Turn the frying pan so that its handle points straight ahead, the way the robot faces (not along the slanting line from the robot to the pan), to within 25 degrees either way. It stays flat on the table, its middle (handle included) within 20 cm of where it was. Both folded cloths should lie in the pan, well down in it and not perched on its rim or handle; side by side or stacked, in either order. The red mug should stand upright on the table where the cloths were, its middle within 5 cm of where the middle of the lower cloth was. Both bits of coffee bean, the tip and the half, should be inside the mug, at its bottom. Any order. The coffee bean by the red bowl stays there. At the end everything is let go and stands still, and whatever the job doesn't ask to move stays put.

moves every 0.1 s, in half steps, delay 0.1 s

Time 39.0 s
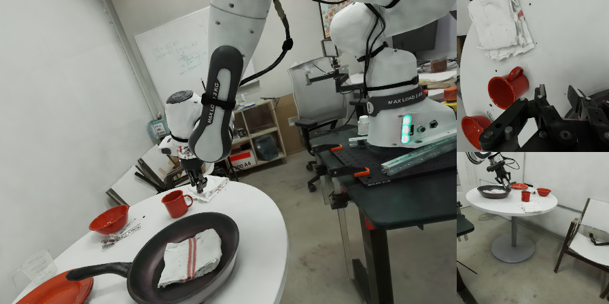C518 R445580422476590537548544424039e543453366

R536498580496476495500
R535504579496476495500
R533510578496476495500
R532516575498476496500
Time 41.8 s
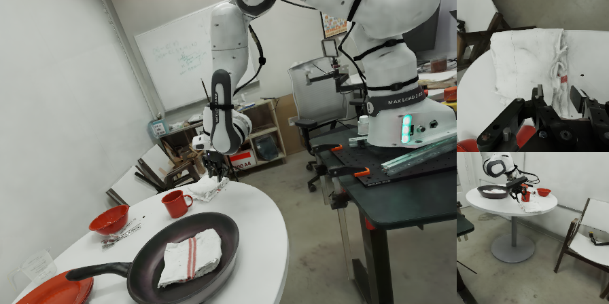C518 R453596466468591527568542440045e531455415

R505500496
R504498498
R503498500
R504498501
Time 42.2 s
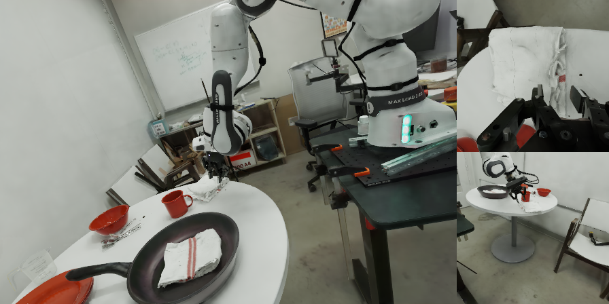C518 R453597465468591527570542442045e531455415

R505498503
R505496503
R505496503
R503496500
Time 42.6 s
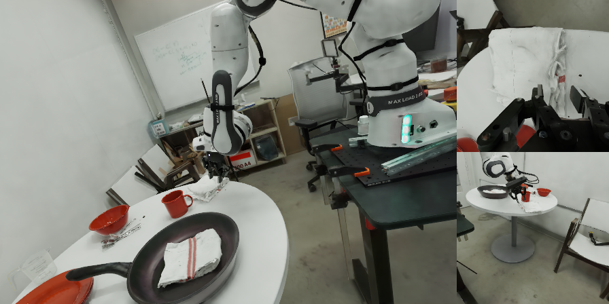C518 R453597466468591527570542442045e531455415

R501498498
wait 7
R486510502499500502500
R475524504499498502500
R473524503
R472540505
R477550505
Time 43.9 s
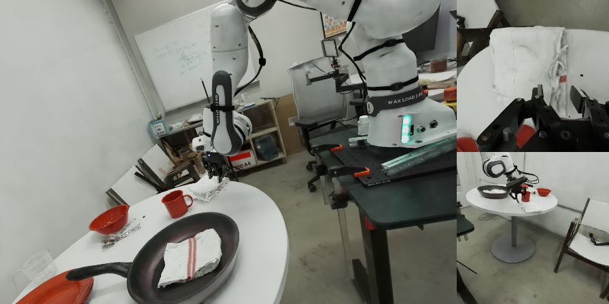C518 R452597466468591528570542443045e531456415

R479556505
R479556505
R479546505
R478540504
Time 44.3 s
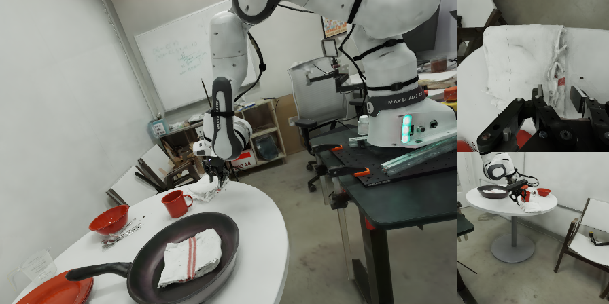C518 R452602466469591527571541443045e529459415

R479536505
R479536505
R480536503
R482534504
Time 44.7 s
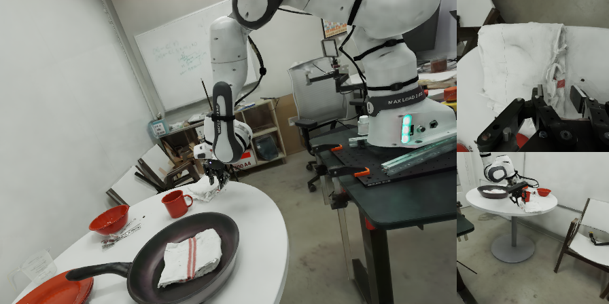C518 R452605466469591527571541443045e528462416

R482532504
R483526503
R483522503
R483520503498500503460
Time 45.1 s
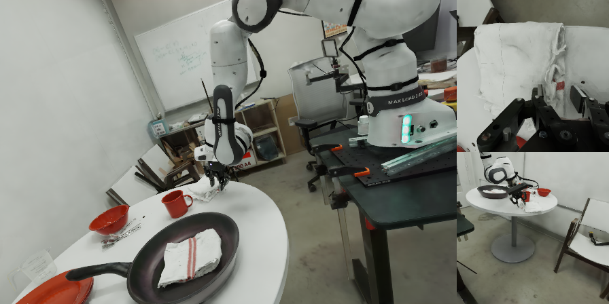C518 R452606466469591528571542443045e527463416

R483518503498500503460
R483518503498500503460
R486518502498502503469
R490514503499502502480
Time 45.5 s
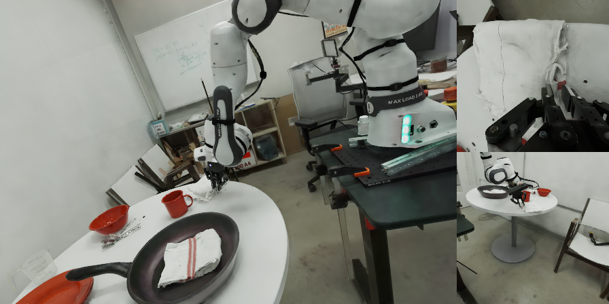C518 R450607466468591527571542443016e527464417

R494510501499500502489
R501510498498500499491
R503510495498500499491
R505510496500500497491
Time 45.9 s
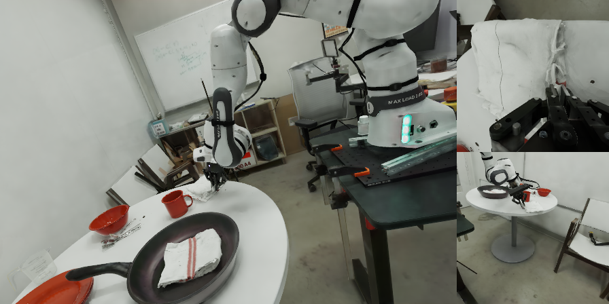C518 R449608467467590527570543443010e527466418

R506508495
R506508495
R508508496
R508508496
R508508496
R508508496
R508508496
R508508496
R508508496
R508508496
R508508496
R508508496
R508476496500504497491
R507444497500510497491
R507396497500518497491
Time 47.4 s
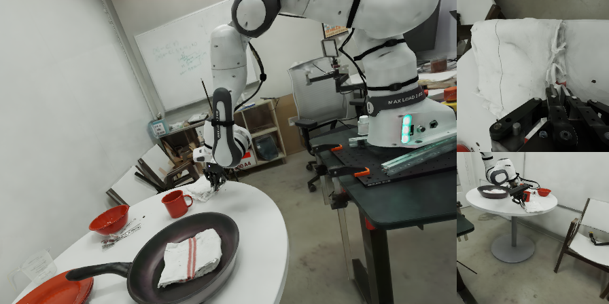C518 R448608467466590527569543442010e527465417

R510352497498524496491
R513318492496528495491
R522352484495522494491
R530352482495522494491
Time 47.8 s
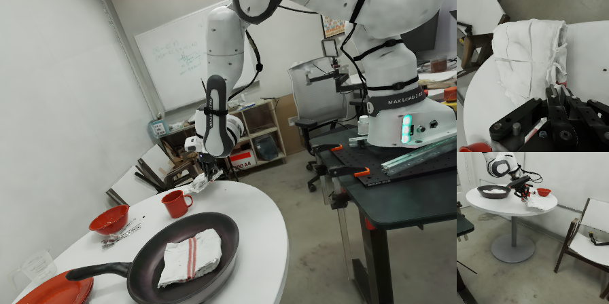C518 R445592469468590531564545437010e529457410

R536354484493526495491
R537340490493530495491
R533326482492532497491
R531320473491532496491
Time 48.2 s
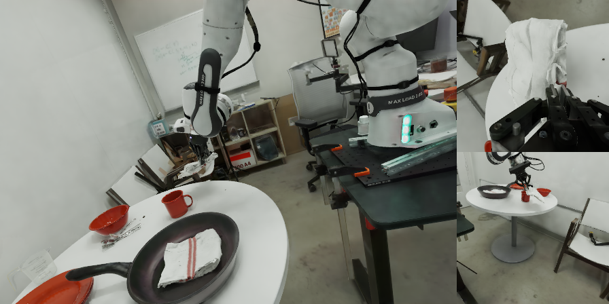C518 R444572470473590535557545431010e536446401

R528340451490532497491
R523364433490532497491
R519404415490530497491e561458433
R514436404491528496491
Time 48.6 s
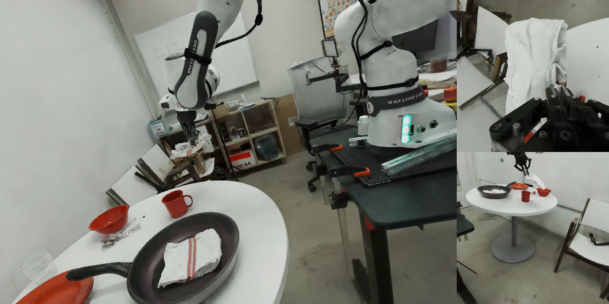C518 R443549465478590538546544423010e545437391

R508464400493524495491
R501480400493522495491
R497490404495522497491
R494494409498522496491
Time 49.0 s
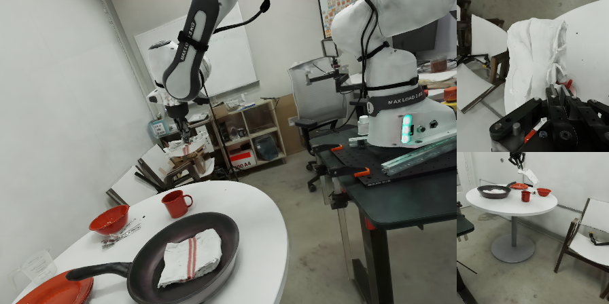C518 R442543450482591537538541417010e549435382

R492494411498522496491
R491494410498522496491
R491492410498522496491
R489490409498522496491
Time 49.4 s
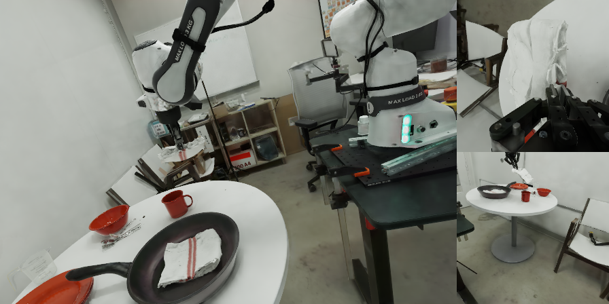C518 R439544436485591538531541414010e550438375

R489490409497520498491
R489490409497520498491
R488490407497522498491
R489490406495522497491
